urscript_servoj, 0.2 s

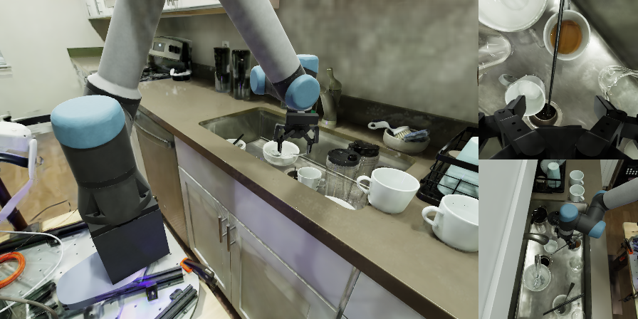R joints -201 -62 115 -144 -90 113, 548 -67 -12, 1 0 -100, -71 70 -1, 85. Camera -41 -499 362, 54 68 -50, 78 -63 0
servoj([-3.5105, -1.0866, 2.0144, -2.5070, -1.5696, 1.9765])
rq_move(0)

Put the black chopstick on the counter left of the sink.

servoj([-3.5036, -1.0122, 2.0139, -2.5687, -1.5707, 2.1043])
